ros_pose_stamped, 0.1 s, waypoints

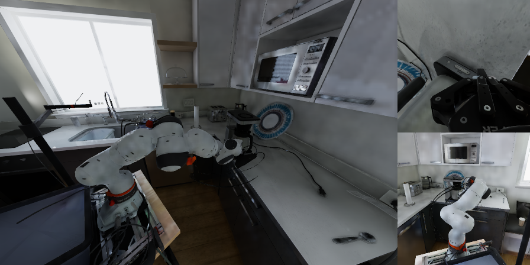R 761 -285 29, 70 8 -71, -66 47 -59, 0. Camera 14 -583 619, 61 65 -45, 73 -69 0
pose: {position: {x: 0.7605, y: -0.2845, z: 0.0289}, orientation: {x: -0.490, y: 0.785, z: -0.161, w: 0.342}}
gripper: {position: 0.0000}

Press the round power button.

pose: {position: {x: 0.7653, y: -0.2833, z: 0.0261}, orientation: {x: -0.487, y: 0.784, z: -0.163, w: 0.348}}
